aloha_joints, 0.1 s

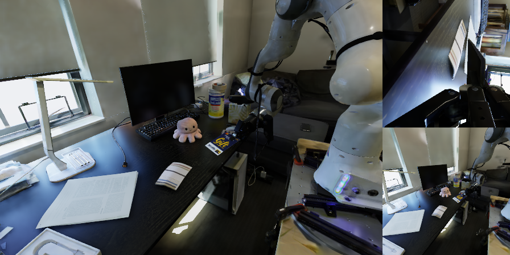R joints -39 36 -5 -133 67 99 -80, 391 -78 85, 36 89 -29, 10 28 96, 2. Camera 152 619 502, 50 -75 -43, -84 -53 -5
[-0.682, 0.629, -0.091, -2.316, 1.171, 1.730, -1.396, 0.03]

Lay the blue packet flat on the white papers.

[-0.607, 0.546, -0.049, -2.366, 1.223, 1.810, -1.327, 0.01]
